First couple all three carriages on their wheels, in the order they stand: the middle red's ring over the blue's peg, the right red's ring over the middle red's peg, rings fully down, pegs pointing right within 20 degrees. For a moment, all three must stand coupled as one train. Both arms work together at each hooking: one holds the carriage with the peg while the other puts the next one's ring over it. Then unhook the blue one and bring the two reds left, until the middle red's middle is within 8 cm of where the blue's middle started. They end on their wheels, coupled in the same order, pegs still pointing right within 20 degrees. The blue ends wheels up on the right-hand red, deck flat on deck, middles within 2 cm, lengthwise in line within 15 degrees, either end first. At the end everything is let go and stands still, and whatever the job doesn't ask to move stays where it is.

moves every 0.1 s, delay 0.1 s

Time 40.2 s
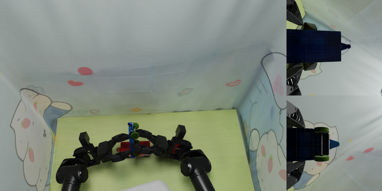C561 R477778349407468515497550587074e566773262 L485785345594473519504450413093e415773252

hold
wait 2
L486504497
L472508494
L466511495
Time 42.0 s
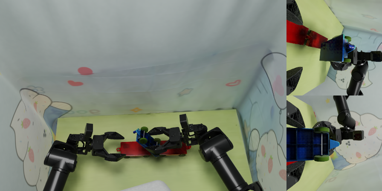C561 R496797350405532498508530595074e589759274 L477806347594535502513471405093e401763263

R516513503507495483490 L502513504505505517500
R515512503506495483490 L501513504504505517500
R516512503506495483490 L502513504505505516500
R516512503506495483490 L502513504505505516500
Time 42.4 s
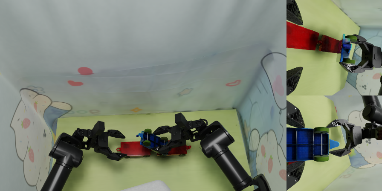C561 R503803351417555495508520598074e592754278 L477812349582557500513481403093e400760268

R516513503506495483490 L502514503504505517500
R516512503506495483490 L502513505505505517500
R516512502506495483490 L502512504505506517500
R516512503506495483490 L503513503504506516500
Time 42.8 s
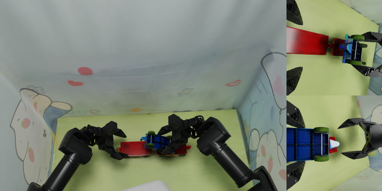C561 R510810352434575496505511599074e594750282 L476819350565576499510490401093e401758274

R508506502503496490490 L504506502502503509500
R507505502503497492490 L504506501502503508500
R511508503504497490490 L500508503503503511500
R510508502504497490490 L504507502503504510500
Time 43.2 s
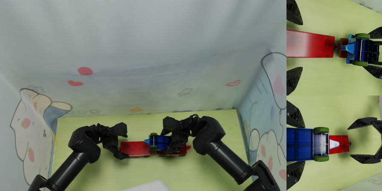C561 R514814352447584496502505600074e594747285 L477823351553585500507495400093e403756278

R506503502502498494490 L503503501501503505500
R505502501502498495490 L502503500501502504500
R506503503502499494490 L499505502501501506500
R505503502502499495490e497501502 L501504501501501505500
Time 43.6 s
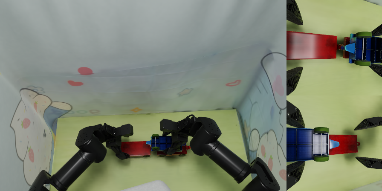C561 R517816353454589497500503600074e594746286 L477824352546589500505497400093e405756281

R503502502502499496490e497502501 L501503502501501504500
R502503500501499496490 L500504501501501504500
R503503500501498496490 L501503501501502504500
R503502502502498496490 L500503501501502505500
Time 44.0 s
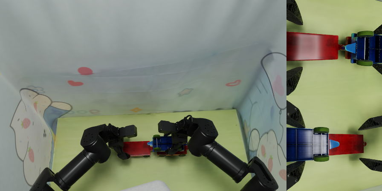C561 R519818353460592498498501600074e593746287 L478826352540591500503499400093e407755283

R503501502502499497490 L500502502501501503500
hold
R500498501
R500498502
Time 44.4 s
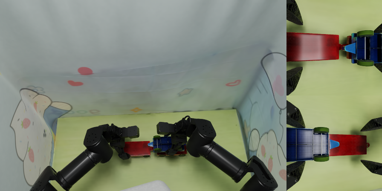C561 R519818353462593499497500600074e593746288 L478827352538592501502500400093e408755283

R501498502
hold
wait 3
L504510499
L508520498
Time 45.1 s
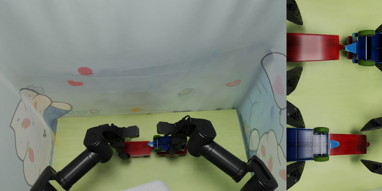C561 R519818353463593499497500600074e593745288 L478827353538592502502501400093e409755283

L511526495499499500500
L511526495
L507516496499499500468
L502506497499500500468
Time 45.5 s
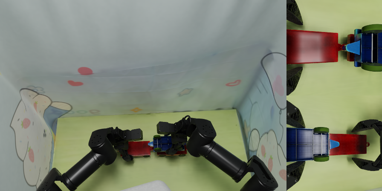C561 R519818353463593499497500600074e593745288 L482836352538592501503500400089e412757283

L500501499500500500473
L500501499500500500486
L500500499500500500486
L500500499500500500486
R487504499500499500490 L485500499
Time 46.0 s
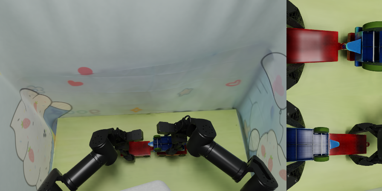C561 R519818353463593499497500600074e592746288 L482836352538592501503500400075e412758282

R474508498500498500490 L469501498
R475507496 L471501499
R478507496499497500490 L472501498
R474508498500497500490 L468501497
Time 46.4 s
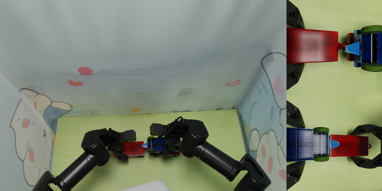C561 R511820353463593498494499600074e587748290 L472836351538592501502501400075e406756280

R476506496 L471501498
R479507496499498500490 L474501498
R479508498499498500490 L474501498
R477507497500497500490 L472501498500499501490
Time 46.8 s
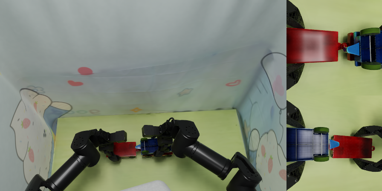C561 R501823351462593496491500600074e581749293 L461836351538592501502501400075e400755277

R488504499 L483501498
R490503499 L487501498
R489504499500499500490 L486501498
R488504498 L485501498
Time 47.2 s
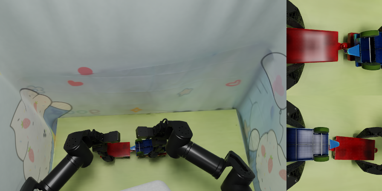C561 R496824351463593496489499599074e577750294 L455836351538593502503501400075e396754275

R491503499 L488501498
R493502499 L491501499
R494502499499499500490 L492501499
R495502499 L492501499
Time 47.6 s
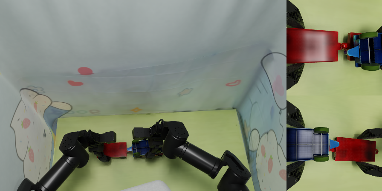C561 R493825351463593496488500599074e574751295 L451836351538593502503501400075e394753274

R495502499 L492501499
R494502498 L493501499
R495502499500499500490 L493501499
R497501500 L495501499
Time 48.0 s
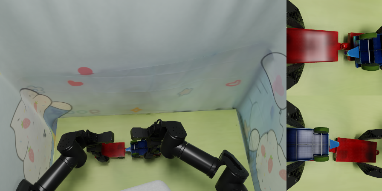C561 R491826350463593495487500599074e572751295 L449836351538593502503501400075e393752273

L497501499
L498501499
L498501499
L499501499
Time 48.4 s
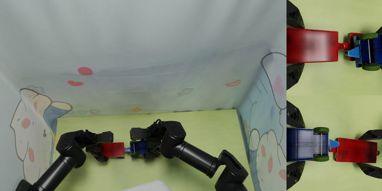C561 R491826351463593495487500599074e572751295 L448836351538593502503501400075e393752273

hold
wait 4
R500504500
R500507500
R500508499
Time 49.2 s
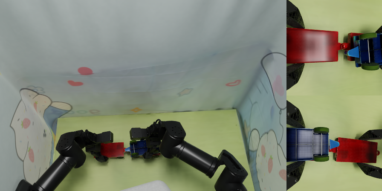C561 R490827351463593495486500599074e572751295 L448836351538593502503501400075e393752273

R500505498
R500505498
R500506498
R501507498
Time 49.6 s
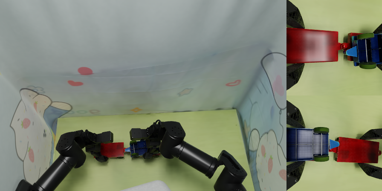C561 R490829351463593495486499599074e571752295 L448836351538593502503501400075e393752273

R500507498
R500505499
R500503498
R501501498
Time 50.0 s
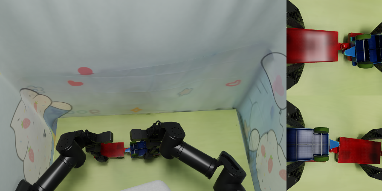C561 R490830351463593495486500599074e571752295 L448836351538593502503501400075e393752273

R500501498
R500501499
hold
R500501499500500500519 L500501499499499500518
R500501499500500500519 L500501499499499500518
R500500500500500500516 L501499500500500500515
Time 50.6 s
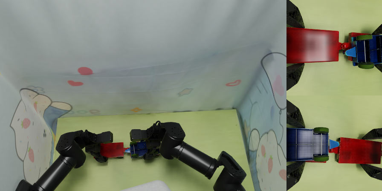C561 R490830350463593495486500599080e571752295 L447837350537593501504500400081e393752273

R500500500500500500507 L503496503501500499507
L502496503
L501497503
L501498502
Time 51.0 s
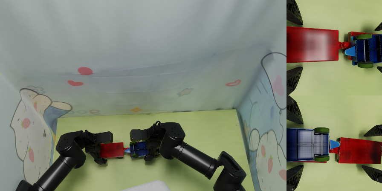C561 R490831350463593495486500599092e571752295 L448837350538593501504500400093e393752273

L500499502
R509478501 L495480501
R518456503 L490462500
R521443509 L486452503
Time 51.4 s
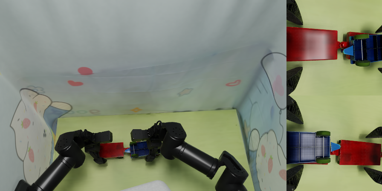C561 R494823350463593494486501599092e575750295 L446830350538593501504499400093e391750273

R520442508 L487453502
R511465505 L492472501
R503486505 L497491501
L499501498
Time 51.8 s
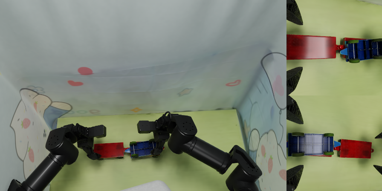C561 R499809352463593495486500599092e581744297 L443818351538593502504501400093e386746272

L499501498
L499501498
L499501498
L499501498
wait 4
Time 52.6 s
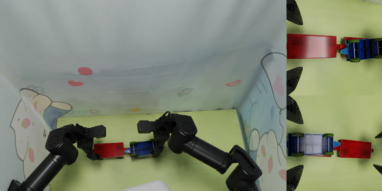C561 R499809352463593495486500599092e581744297 L443818350538593502504500400093e386746272

hold
hold
hold
hold
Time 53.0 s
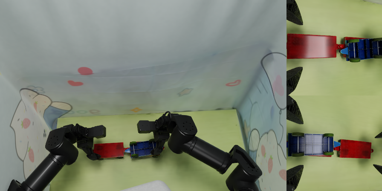C561 R499809352463593495486500599092e581744297 L443818350538593502504500400093e386746272

hold
hold
hold
hold
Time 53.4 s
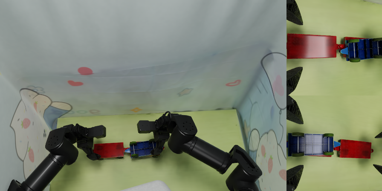C561 R499809352463593495486500599092e581744297 L443818350538593502504500400093e386746272

hold
hold
hold
hold
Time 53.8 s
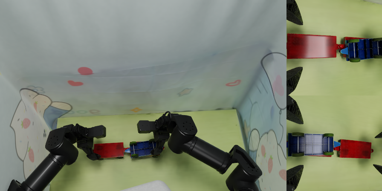C561 R499809352463593495486500599092e581744297 L443818350538593502504500400093e386746272

done
